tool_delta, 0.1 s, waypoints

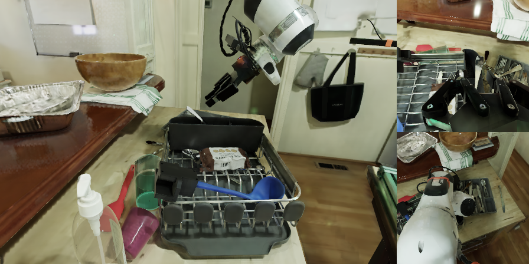R 42 227 670, -72 69 0, 0 -1 100, 42. Camera 454, 2 45 89, 100 -4 0

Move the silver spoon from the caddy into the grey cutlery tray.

R506513513498503504501
